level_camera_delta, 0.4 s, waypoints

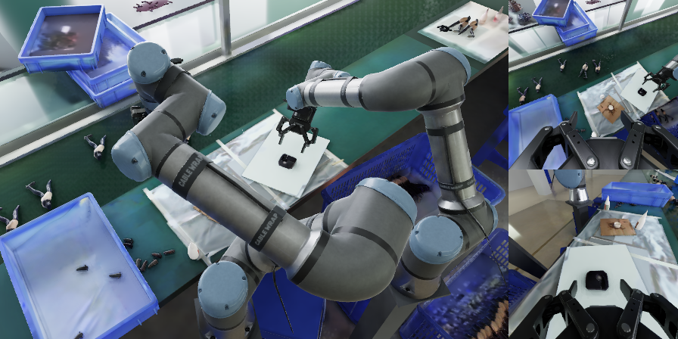R 133 1036 996, -34 71 -62, -87 0 48, 87. L -221 672 738, -10 89 45, 97 -1 24, 88. Camera 1096, 0 76 65, 100 0 0

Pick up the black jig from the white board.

R496532490500500500500
